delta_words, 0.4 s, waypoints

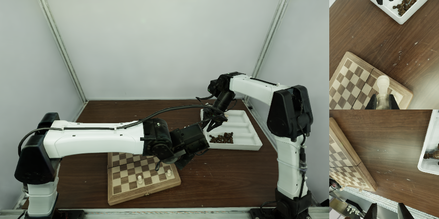R 185 520 504, -44 86 -26, 90 42 -13, 28. L 55 473 350, 25 76 60, 68 30 -67, 16. Camera 656, 0 63 78, 100 1 0

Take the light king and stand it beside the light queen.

R right 45 down 10 away 47 tipaway 12 ccw 10 tipright 8 close 1 L left 47 down 19 near 15 tipnear 14 cw 6 tipleft 10 close 15
